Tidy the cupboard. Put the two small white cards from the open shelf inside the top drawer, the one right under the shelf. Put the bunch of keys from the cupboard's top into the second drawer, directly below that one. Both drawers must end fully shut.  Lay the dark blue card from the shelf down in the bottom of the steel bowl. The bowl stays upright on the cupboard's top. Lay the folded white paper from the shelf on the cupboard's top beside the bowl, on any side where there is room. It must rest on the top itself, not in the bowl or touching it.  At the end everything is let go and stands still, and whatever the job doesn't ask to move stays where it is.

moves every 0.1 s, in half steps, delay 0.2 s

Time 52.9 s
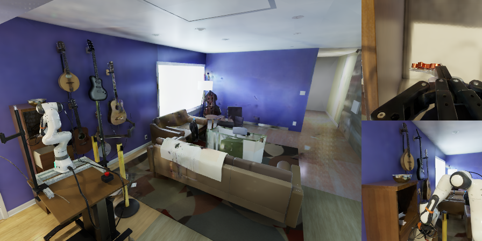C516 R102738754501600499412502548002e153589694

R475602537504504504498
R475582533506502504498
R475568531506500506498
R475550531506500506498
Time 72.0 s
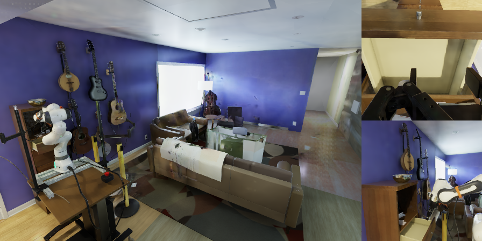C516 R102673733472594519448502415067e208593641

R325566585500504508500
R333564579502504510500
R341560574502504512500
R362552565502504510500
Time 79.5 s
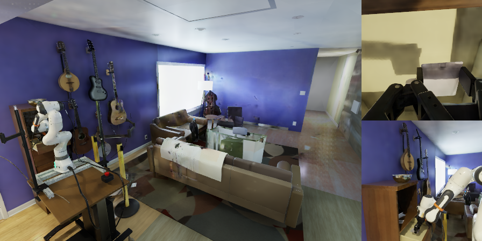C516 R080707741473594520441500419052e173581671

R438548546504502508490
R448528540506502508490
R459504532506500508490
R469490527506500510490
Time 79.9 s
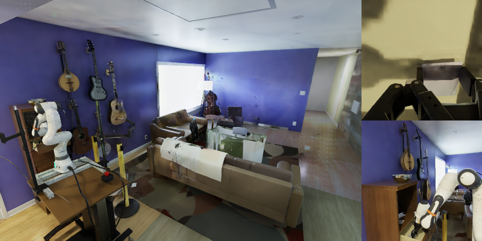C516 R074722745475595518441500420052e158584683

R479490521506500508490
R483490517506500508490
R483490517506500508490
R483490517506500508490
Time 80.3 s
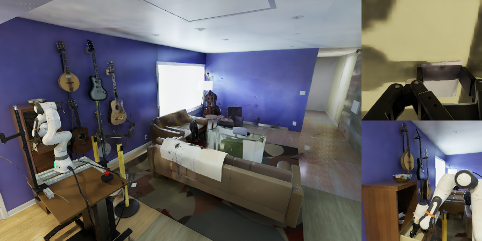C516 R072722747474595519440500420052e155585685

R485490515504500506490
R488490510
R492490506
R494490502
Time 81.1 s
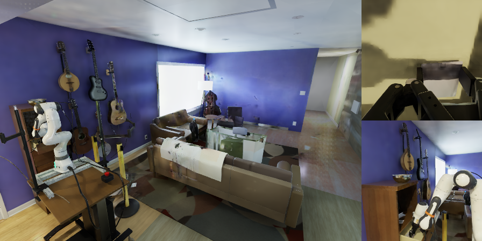C516 R070722749472593521440500420052e154586686

R504496498
R504496500
R504496498
R502496498
R502496498
R502496498
R504498498
R504500498
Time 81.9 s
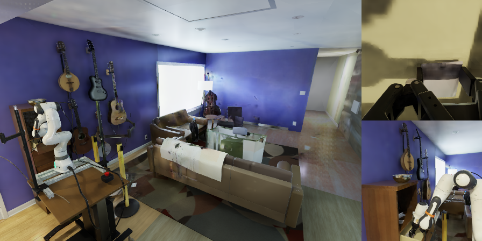C516 R069721749471593521441500420052e154586686

R504502496
R504502496
R504502496
R504502496500500500514
R504500498500500500514
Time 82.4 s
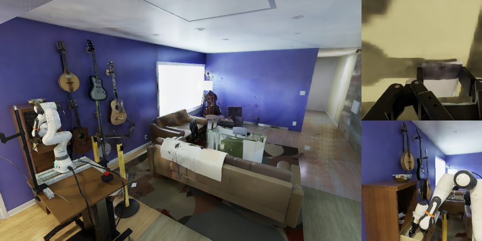C516 R069721749471593521441500420052e154586686

R502500498500500500514
R500498500500500500508
hold
hold
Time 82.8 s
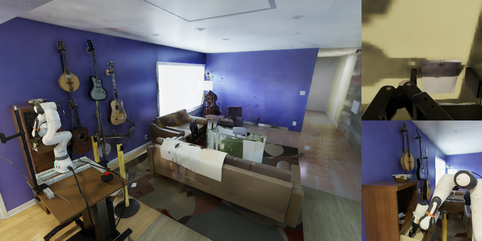C516 R070721749471593521441500420066e155586686

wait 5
R508474494
R514448489
R514394493500492504500
R512352498500486508500
R496320506503478514500
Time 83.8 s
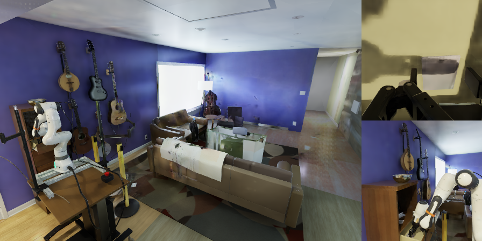C516 R070718749471593521441500420066e158585683

R482308513505474516500
R449334528507470518500
R422368543509468520500
R388442560509468520500
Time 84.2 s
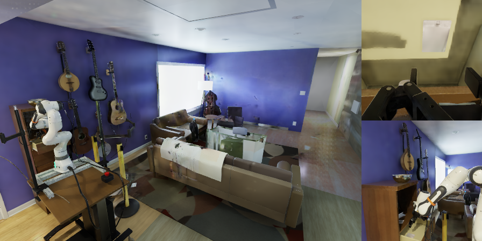C516 R069693751463591521448499415066e170581673

R365504577509468518500
R367550579508474512500
R371574585510480510500
R395570576510486506500
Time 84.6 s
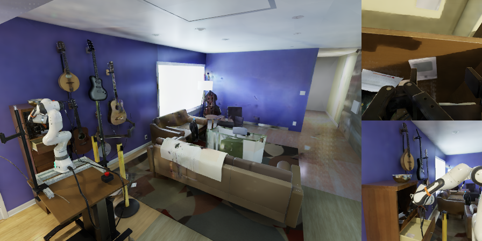C516 R057679756450585517462497407066e170581674

R416556563510490504500
R442534548508494504500
R459516536506498504500
R471508525506500504500
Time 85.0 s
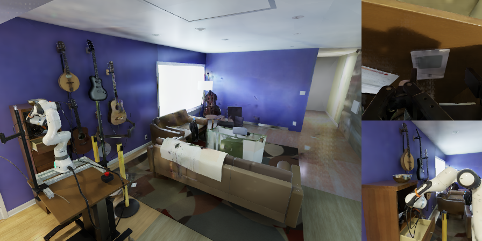C516 R045688763447583515470498405066e156585683

R479504521506500504500
R481506519506500502500
R483508519
R485510517
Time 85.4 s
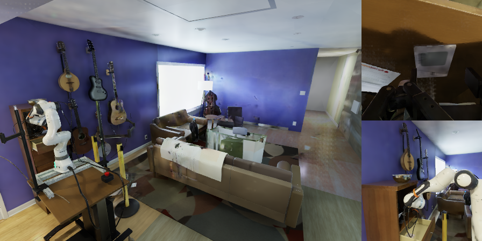C516 R043688765446583515470498404066e154586685

R488510512
R492506508
R496502504
hold
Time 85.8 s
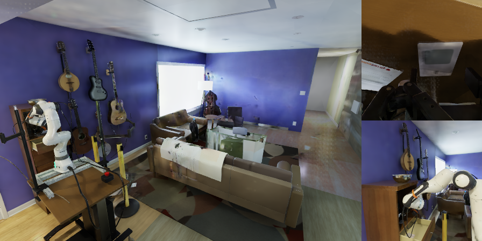C516 R041689766446582517470500405066e152586686

R502496500
R504496498
R504498498
R506498498
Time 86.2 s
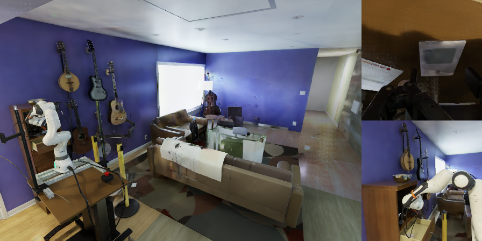C516 R040689767446582517470501405066e151587686

R506498498
R504498496
R504498496
R504498496
R504498496
R504498496
R500508498498498496500
R494520500496496492500
R494524500496494492500
R492528502496496490500
R490526506498496490500
R486526509498498490500
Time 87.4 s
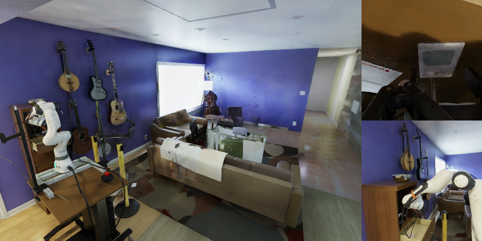C516 R040690766446583516471500404066e151587686

R486524509496500492500
R484524509496500492500
R486520509496500492500
R488516508496502494500
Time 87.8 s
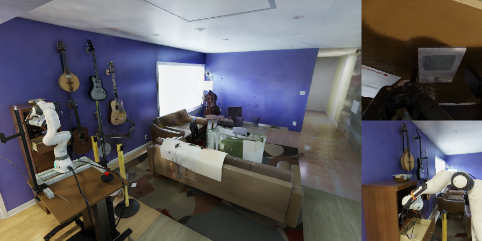C516 R040692766448584516473501404066e149588687

R490514508496502494500
R492512506496502496500
R492512506496502496500
R492512506496502496500
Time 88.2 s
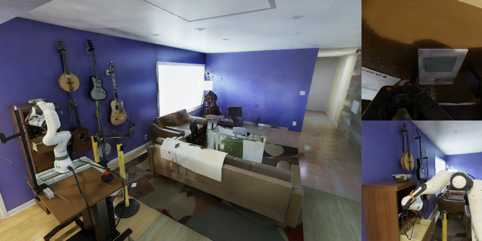C516 R040693767449584515473501404066e148588687

R492510506496500496488
R494508506498500496488
R498506504498500498491
R502510502
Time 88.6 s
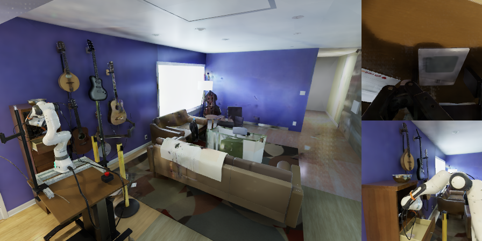C516 R039693767450585515473500404059e148589688

R502510500
R504510498
R504510498
R504510498
R504510498
R504510498
R504498498
R504486498
R504476498
R504466498
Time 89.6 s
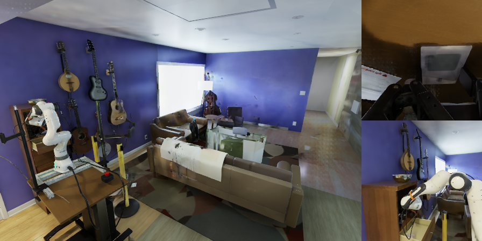C516 R038693767450585514473500404054e147589688

R504466500
R502466500
R502466498
R500466498
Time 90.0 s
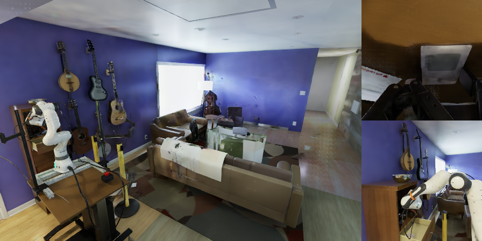C516 R039693768452587513472499404054e147589688

R500466496
R500466496
R502470496
R504478494
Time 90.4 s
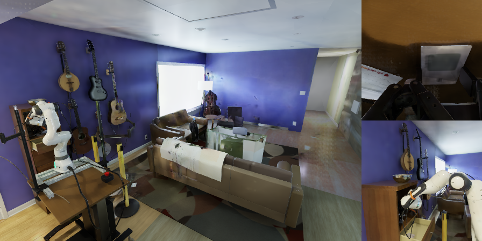C516 R038692768452586513472499404054e148589688

R504488494
R506498496
R506506496
R506508496
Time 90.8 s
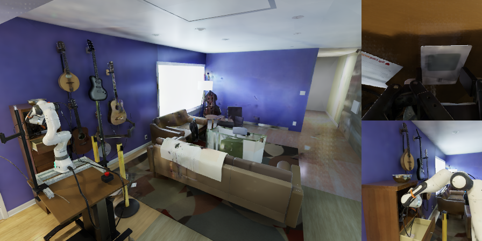C516 R038688768450586514473499404054e149588687

R504506498
hold
hold
hold
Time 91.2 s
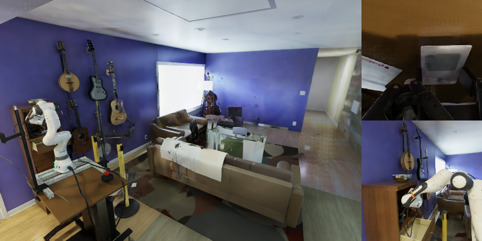C516 R039689767451586513473499404054e149588687

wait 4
R526494491502504498500
R551486480500510498500
R599474460498518496500
R636464443498524496500
R667464427496528494500
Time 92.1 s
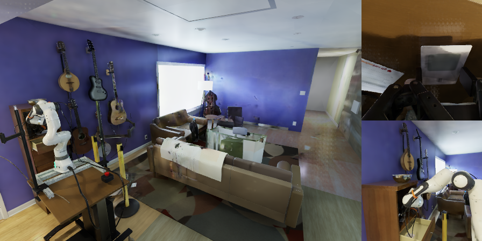C516 R043689767452587515470500405054e153586685

R685468417496530494500
R679500419496528492500
R669530423494528490500
R614582456494530490500
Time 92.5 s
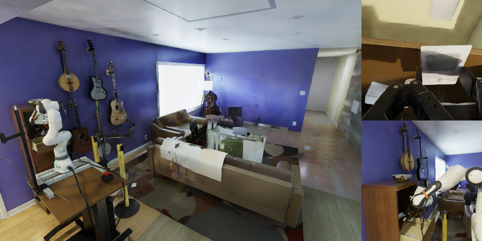C516 R064685759459589519458500409054e169581676

R564622488496532490500
R501638528500530494500
R458646558500530498500
R439632568500524500500
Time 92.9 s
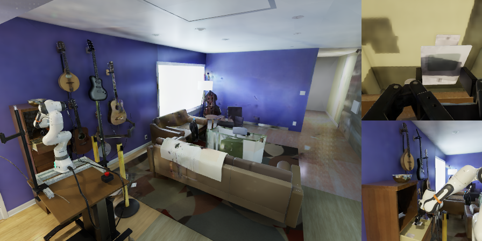C516 R083695751466591522445499417054e179581670

R435616571500520500500
R442588562500514500500
R452564552502510500500
R464538541
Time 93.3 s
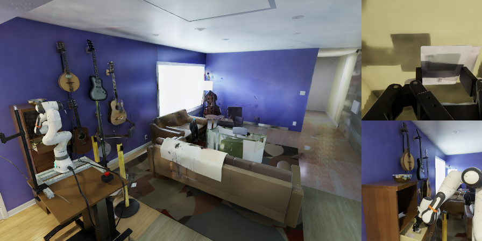C516 R078713756469592526436500423054e163583681

R473520533
R479510525
R481504519
R483504517
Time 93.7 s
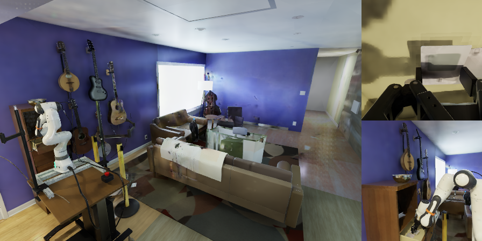C516 R075719759470592527434500425054e156586687

R485506515
R490508510
R494506506
R498504504
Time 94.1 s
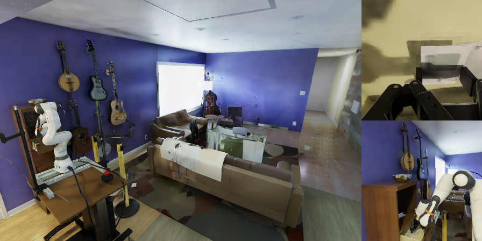C516 R073719761470591527433500426054e154586688

hold
hold
R502496498
R504496498
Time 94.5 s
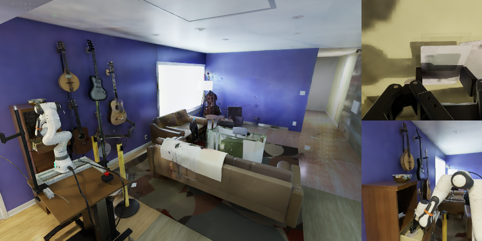C516 R073720762470591528433500426054e153587689

R504496498
R504496498
R504496498
R504496498
R504496498
R504496498498500500514
R504496498498500500514
R504498498498500500511
R504500496
R504500496
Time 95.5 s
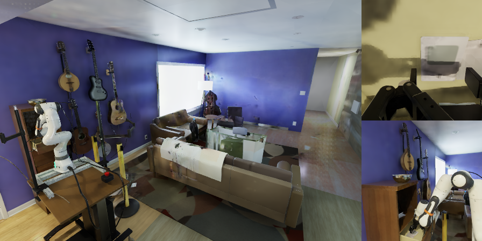C516 R073719762470591528433500426067e153587689

R504502494
R504502496
R504502496
hold
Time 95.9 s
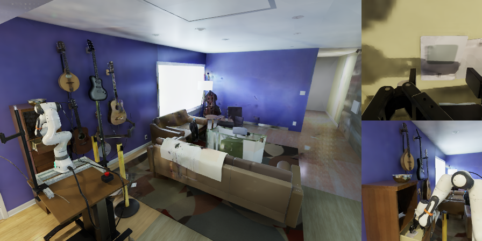C516 R073719762469591527433500426068e153587689

hold
hold
R520480491498498496500
R539462484496496494500
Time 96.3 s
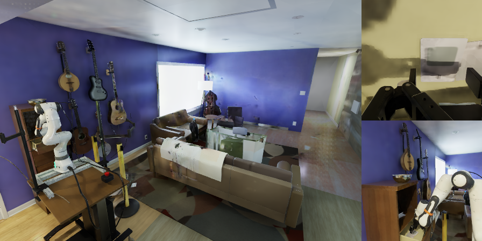C516 R073720762470591527433500426068e154586688

R573422473494494492500
R599390462492492490500
R618364451494492492500
R628350443494492494500
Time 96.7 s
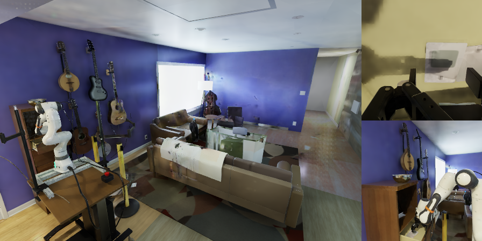C516 R079715760473593523435500424068e161584683

R645368432496490494500
R659390426496490494500
R671428419498490492468
R677458417500490492468
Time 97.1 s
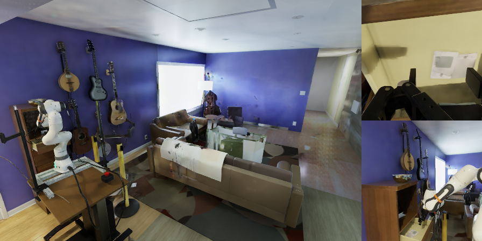C516 R097695753477596517438499421068e183582664

R665486426502492490471
R650502434502492492481
R605526460504492490492
R567542483504492490500
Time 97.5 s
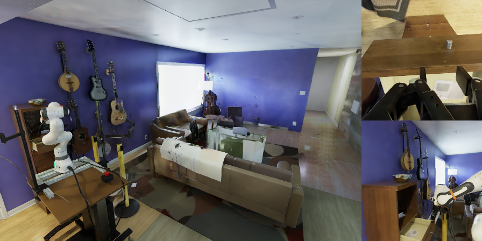C516 R121689740482598512442500418040e203589643

R509562516506494490500
R468574541504496488500
R444568560506498490500
R432562565504498490500
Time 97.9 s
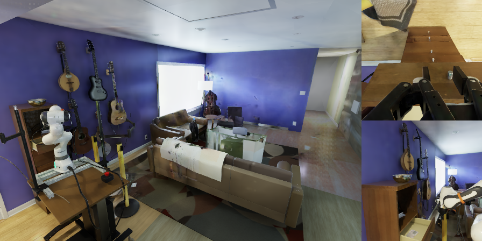C516 R131694735485598512446502416036e208595635

R428542565504500492500
R426524565504502496500
R419510569506504500500
R411506571506504504500
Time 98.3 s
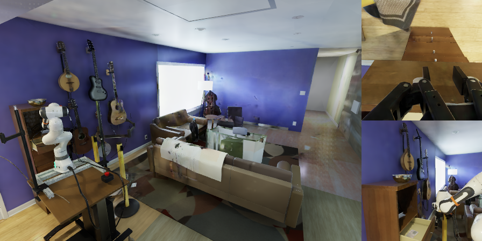C516 R125702740488598513448505415036e199587647

R389506582508504506500
R371508591508504510500
R350508602510504512500
R336508610513504514500
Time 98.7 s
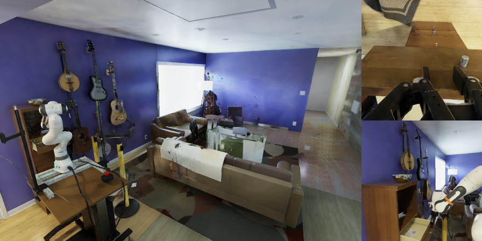C516 R116702747487598515449506414036e191583657

R338508610513504514500
R342508606513504514500
R365508591510504512500
R385508578508506512500
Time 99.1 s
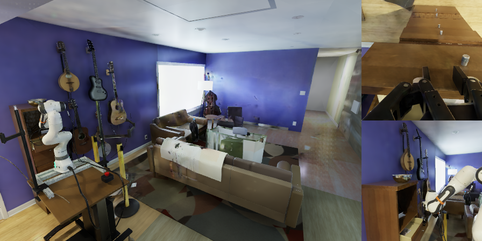C516 R100702757482597519449507414036e179581669

R405508568506506510500
R416508559506506510500
R426508553506504508500
R430508549506504508500
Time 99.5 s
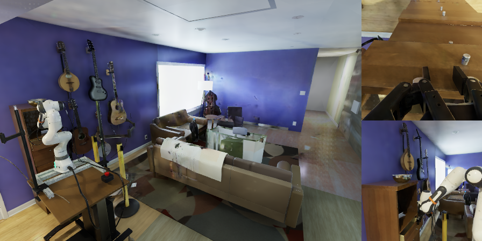C516 R087702765479595521449508415036e169581678

R442508542506504506500
R451508536506504506500
R461508530504506506500
R465508527504506506500
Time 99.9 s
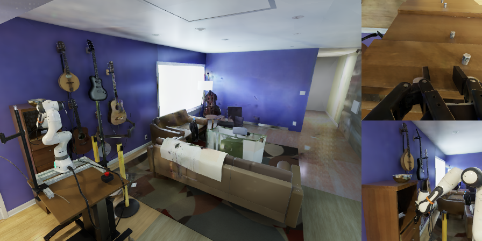C516 R083702768478595522449508415036e166582681

R467508525504506506500
R469508525504506506500
R471508523504504504500
R481506517
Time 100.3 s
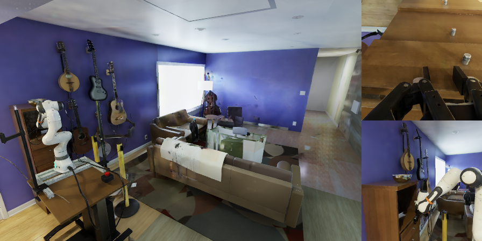C516 R081702769477595523448508415036e164583682

R490506510
R496500506
R494496506
R494492504
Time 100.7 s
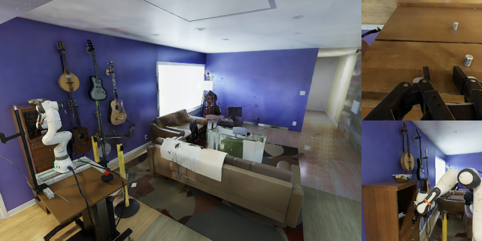C516 R079704771476594524446508416036e162583684

R494492504
R494492504
R494492504
R494492504
R494492504
R494492504
R494492504
R516480491504494500500
R537466479506488500500
R547438468514470495500
R556412458522452493500
R527398463532436491500
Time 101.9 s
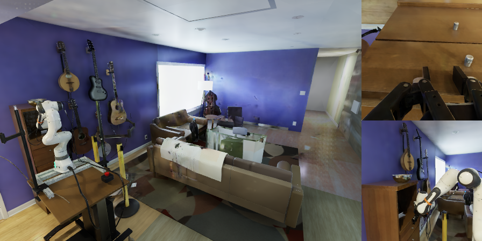C516 R079703771476594524448509415036e163583683

R497398472540428488500
R460412492546424486500
R436430512547424484500
R419450537549424482500
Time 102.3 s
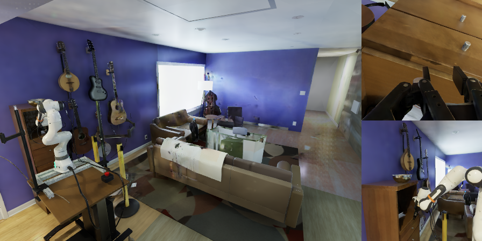C516 R077689771470590532474525407036e169581677

R410462558551424482500
R409480576551428482500
R409494588551432482500
R423504587547442484500
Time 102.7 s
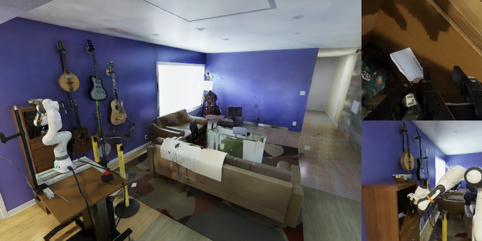C516 R062678776460582542510549414036e166582679

R435510581542450486500
R456510564532462489500
R474506549522472491500
R491500528514482493500
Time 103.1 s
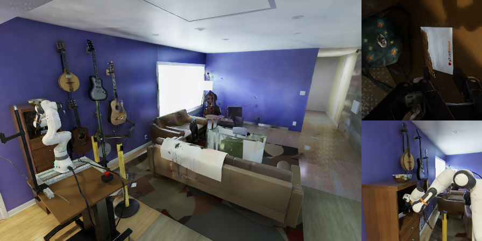C516 R049678787451574547535566434036e156586688

R503494516508490494500
R510492506504494496500
R514492499502496496500
R516494497502496496500
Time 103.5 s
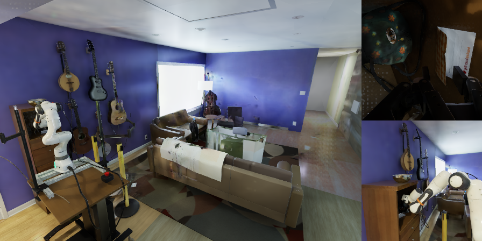C516 R045679792449571548542570442036e151589693

R518496497
R518496495
R516498493
R512498492
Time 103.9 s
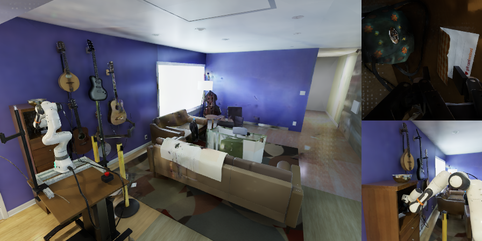C516 R045679793449571548543570443036e151589693

R512498490
R510498490
R508500492
R506500494
